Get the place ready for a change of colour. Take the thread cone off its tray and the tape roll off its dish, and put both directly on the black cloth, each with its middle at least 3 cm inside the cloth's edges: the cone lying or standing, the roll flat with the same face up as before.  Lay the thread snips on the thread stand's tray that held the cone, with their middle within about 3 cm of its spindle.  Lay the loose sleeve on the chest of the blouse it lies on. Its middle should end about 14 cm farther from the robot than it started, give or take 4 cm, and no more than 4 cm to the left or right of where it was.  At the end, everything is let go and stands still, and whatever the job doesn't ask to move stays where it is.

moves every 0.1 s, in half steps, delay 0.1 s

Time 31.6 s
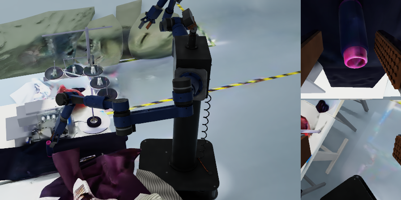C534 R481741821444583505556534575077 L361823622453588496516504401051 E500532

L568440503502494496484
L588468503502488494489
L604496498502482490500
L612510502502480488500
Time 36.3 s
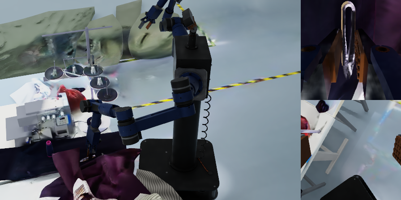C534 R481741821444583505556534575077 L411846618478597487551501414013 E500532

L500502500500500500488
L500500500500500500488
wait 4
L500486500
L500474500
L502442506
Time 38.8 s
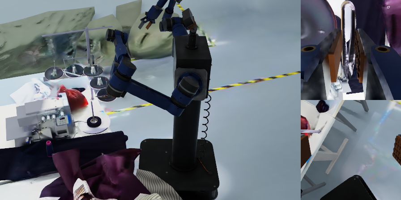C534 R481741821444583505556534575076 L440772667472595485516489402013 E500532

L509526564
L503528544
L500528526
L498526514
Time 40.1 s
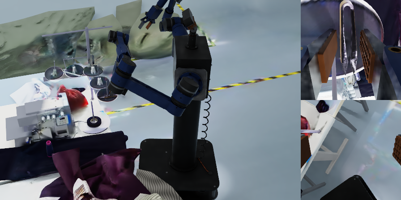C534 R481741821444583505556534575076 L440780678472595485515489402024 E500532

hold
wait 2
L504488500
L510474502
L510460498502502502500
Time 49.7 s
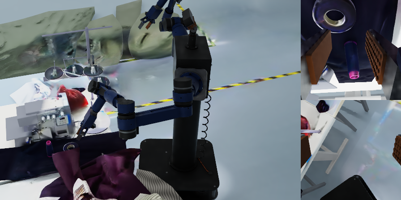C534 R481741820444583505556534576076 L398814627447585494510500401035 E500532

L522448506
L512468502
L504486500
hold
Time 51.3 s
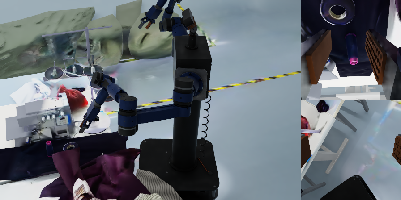C534 R481741820444583505556534576076 L402804627447585495510500401035 E500532

done
